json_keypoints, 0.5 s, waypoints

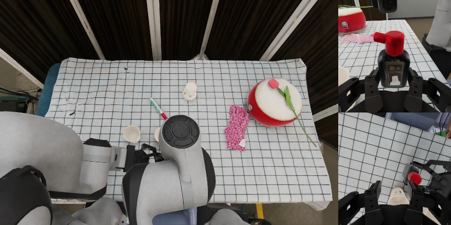R 240 -12 201, -2 -1 -100, -36 93 0, 48. L 225 39 92, 3 -92 -40, -100 -1 -4, 46. Camera 158 8 853, 35 2 -94, 9 -100 1
{"right": {"points": [242.4, -11.4, 320.9, 252.1, -43.8, 200.9, 227.8, 19.4, 201.0]}, "left": {"points": [221.6, 148.6, 140.1, 192.0, 38.3, 90.7, 257.9, 39.2, 93.2]}}

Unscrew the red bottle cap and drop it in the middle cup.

{"right": {"points": [223.9, 34.4, 276.9, 235.4, 2.3, 156.9, 212.5, 66.9, 157.0]}, "left": {"points": [226.3, 149.2, 89.3, 211.8, 40.9, 37.9, 237.8, 40.5, 38.0]}}
